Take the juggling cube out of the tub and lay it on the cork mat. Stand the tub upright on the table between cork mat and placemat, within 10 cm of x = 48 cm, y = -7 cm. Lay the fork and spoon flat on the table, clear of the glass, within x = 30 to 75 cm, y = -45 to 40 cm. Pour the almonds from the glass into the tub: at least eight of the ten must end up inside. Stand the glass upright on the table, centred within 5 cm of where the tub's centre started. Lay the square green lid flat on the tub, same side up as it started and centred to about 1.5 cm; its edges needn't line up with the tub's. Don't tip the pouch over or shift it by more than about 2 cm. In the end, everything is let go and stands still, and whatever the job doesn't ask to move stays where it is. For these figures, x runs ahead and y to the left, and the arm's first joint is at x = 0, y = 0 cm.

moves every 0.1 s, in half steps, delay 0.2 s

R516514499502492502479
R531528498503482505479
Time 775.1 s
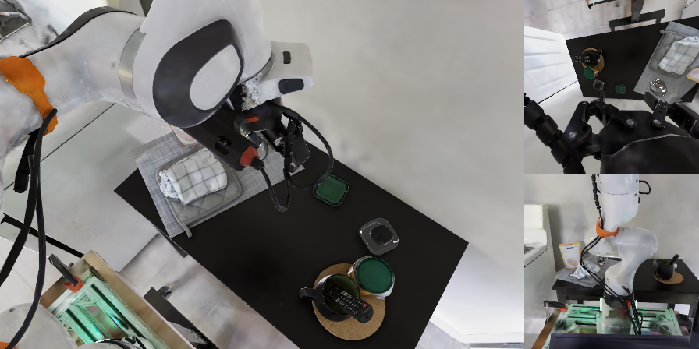C563 R506627323526596493431524568084e417554232

R553548498505472505482
R568562497509464508492
R559558500509466508500
R561560500508464510500
R563558502508462510500
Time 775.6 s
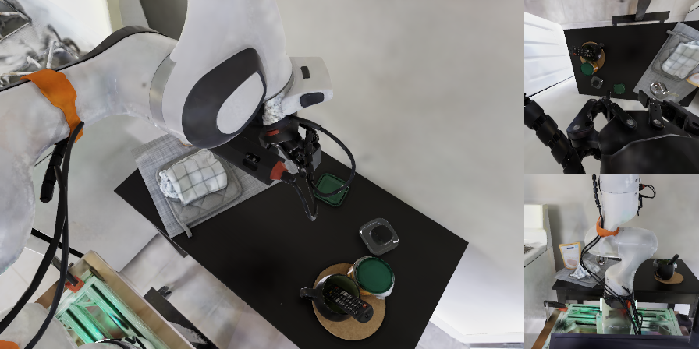C563 R513633322524597497423521560062e420554233

R556552505509464508500
R562556506509462508500
R564558507509460508500
R560552508509462506500
R564556507509462506500
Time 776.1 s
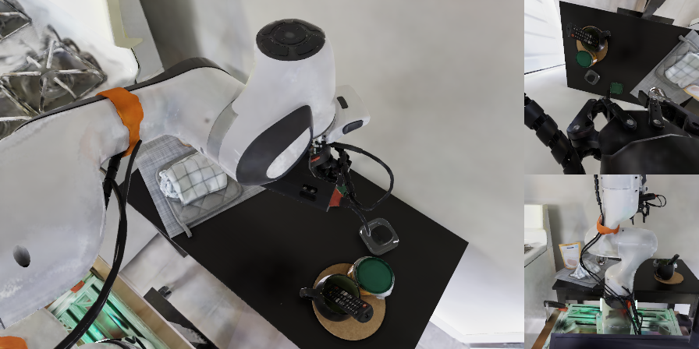C563 R524644321518598505411515543062e427554237

R570556508511460508500
R565548511509464506500
R573550511509462506500
R577554513509460506500
R573548513509464506500
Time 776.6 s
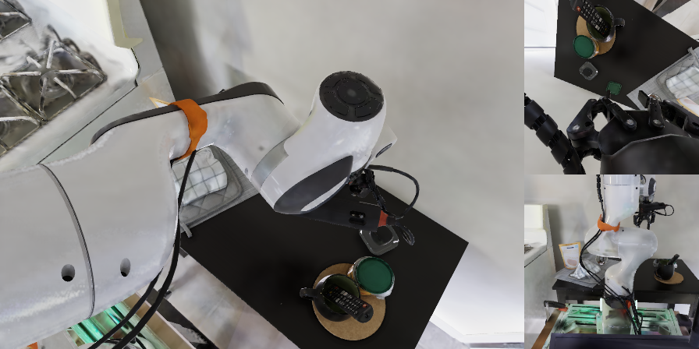C563 R534655320511599513403508523062e436555243

R580552510509464504500
R584556509509462504500
R578550509507464504500
R582554508507462504500
R582556508507460505500
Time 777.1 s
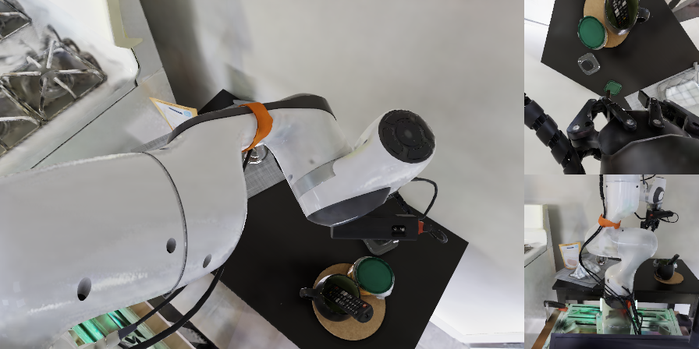C563 R545666320502598519400502501062e447558251

R574548507507464507500
R576552507508462510500
R578554509508460510500
R571548512509462508500
R575552513511462508500
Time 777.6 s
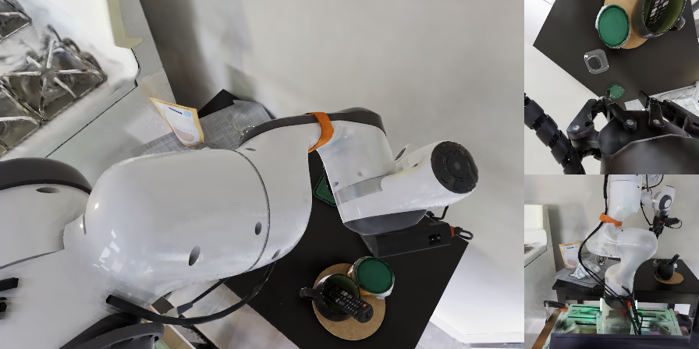C563 R557677318495598522402499480062e460565259

R577554513511460508500
R571548514511464508500
R573554513511464508500
R575560513512462511500
R569556514513464509500
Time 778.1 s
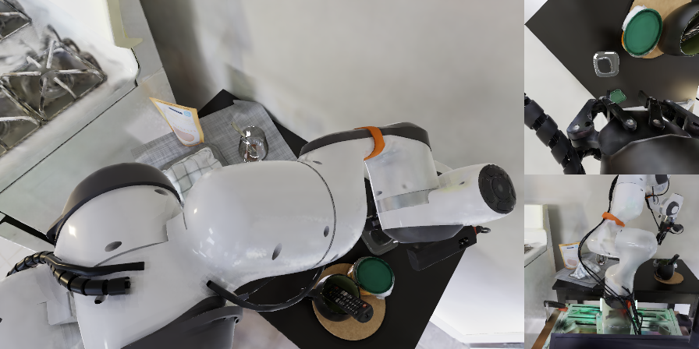C563 R567686317486597522408496461062e473575264

R560568514511470508500
R551576512509474506500
R538564514509480504500
R526560513507486504500
R516550511507490504500
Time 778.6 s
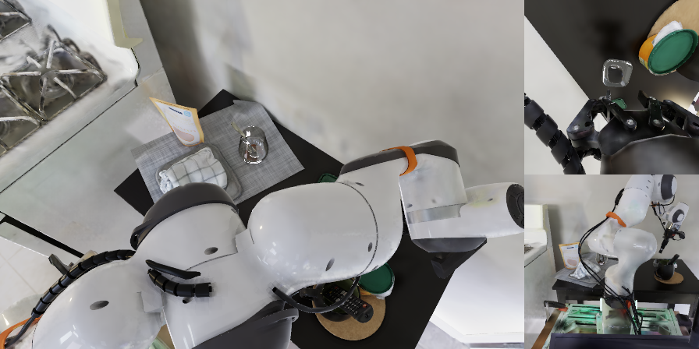C563 R576699317477595522417493445062e486590265

R508542510506492501500
R506530509506494501500
R507524507506496499500
R511520508507498497500
R511516508507498497500
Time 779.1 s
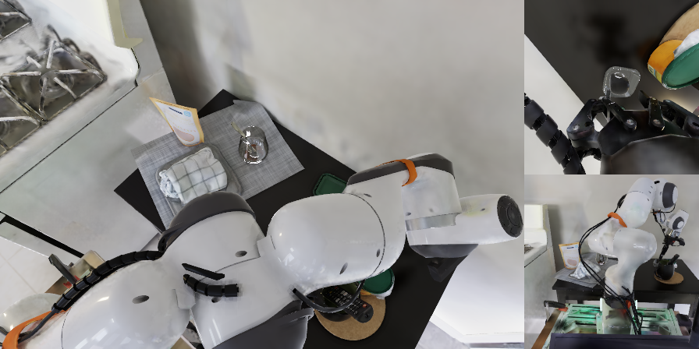C563 R578711317474594521420491440062e491599266

R511516508507498497500
R510516510507498497500
R510516510507498497500
R510516510507498497500
R510512510507498497500
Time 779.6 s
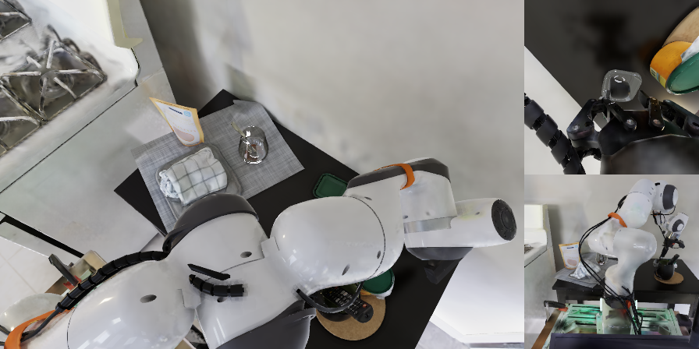C563 R577715316473594521420491440062e492601267

R512506511507498497500
R512502511507498497500
R512498511507498497500
R512496511507498497500
R512496511507498497500
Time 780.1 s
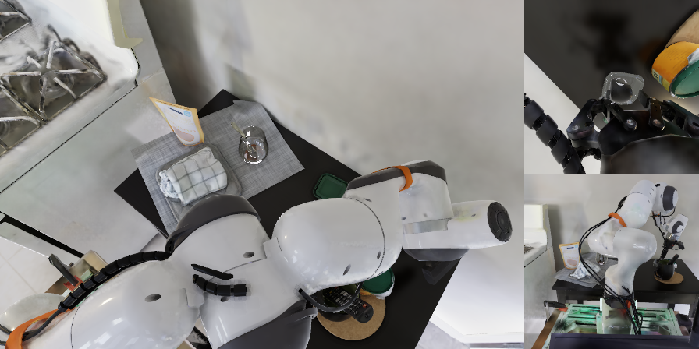C563 R577717316473594521420491440062e493602267

R511498508507498497500
R509500506
R504500503
hold
hold
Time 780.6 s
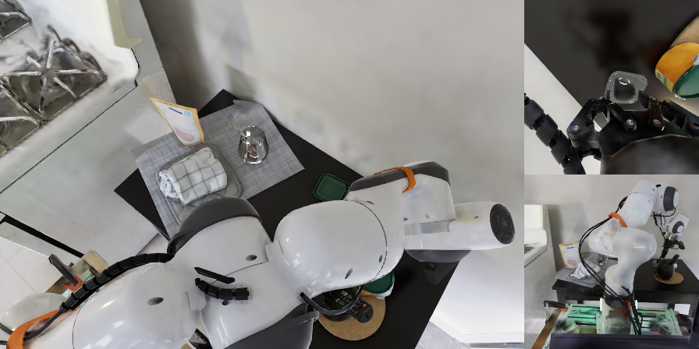C563 R579716317474594523421493439062e493602266

hold
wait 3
R500500500498500500460
R500500500498500500460
R500500500498500500460
R496502497498500500460
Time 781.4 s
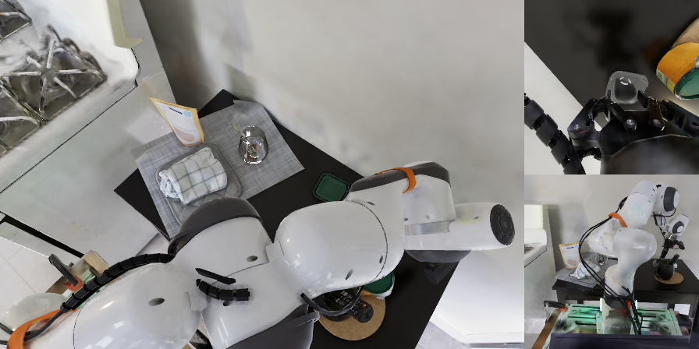C563 R579716318474594524421494439054e493603266

R495504497498500500460
R495504497498500502464
R495504497498500502464
R495504497498500502464
R495504497
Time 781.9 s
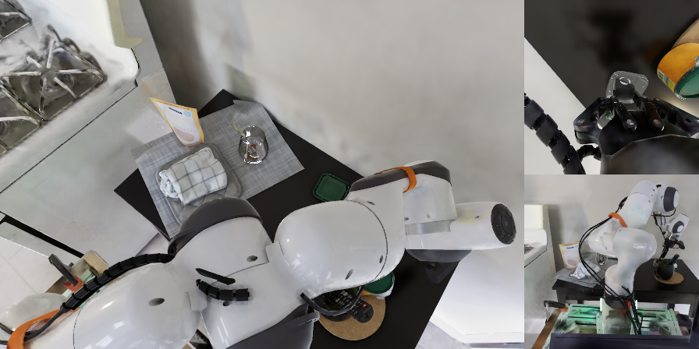C563 R579716318475594524421494439036e493602266

R495504497
R495504497
R495504495
R497504495
R497504495
R497502495
R497502495
R497502495
R497502495
R497502495
R497502495
R497476495
R497448495
R506406481
R515366464
R530342441500500498490
R527370448
R531376435
R517390418502498500490
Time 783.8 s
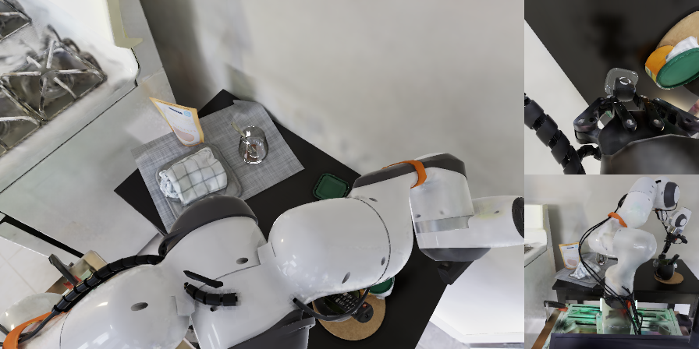C563 R581703314474594522421493439036e491597264

R504392399502494500490
R491412392502494500490
R479434392504494499490
R468454396504494499490
R466468426504494499490
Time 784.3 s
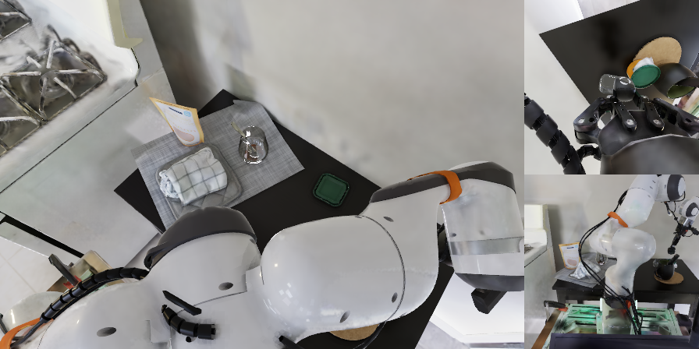C563 R584688298474594522421492439036e489590257

R466474428504494499490
R468476424503494496490
R469478412503494495490
R478478428503494495490
R478482426504494493490
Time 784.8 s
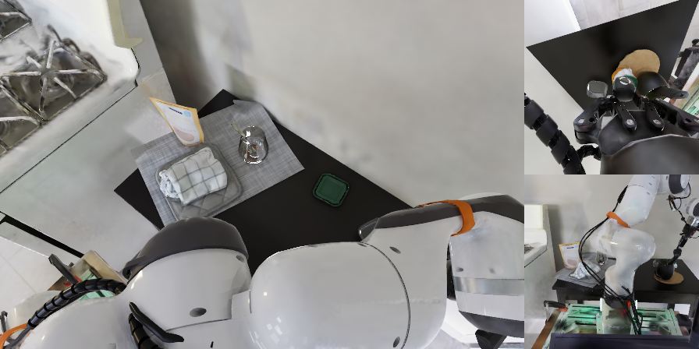C563 R579687284472593522422491438036e486584252

R478488424504494493490
R476494416504494493490
R481490433504496493490
R478510447504496493490
R473528460504494493490
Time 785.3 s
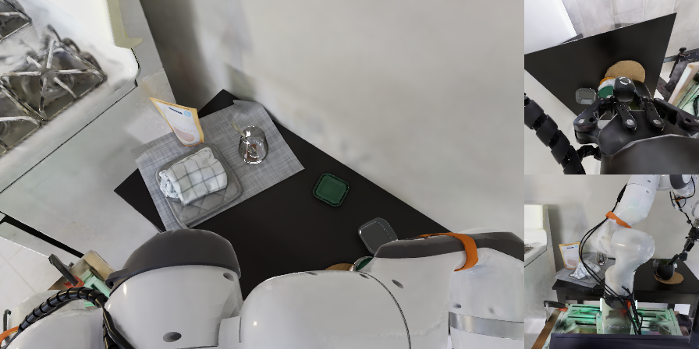C563 R574689268471593521423490437036e483579247

R471538470504494493490
R465550481504494493490
R463552493504496493490
R469540500505496493490
R474534509505496493490
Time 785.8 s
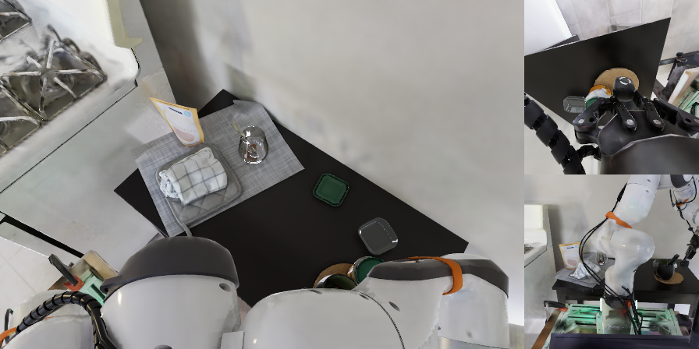C563 R568699261470593521423490436036e482578245

R480526516506496491490
R488522518506498491490
R492516519508498491490
R499504516508498491490
R505502515508498491490
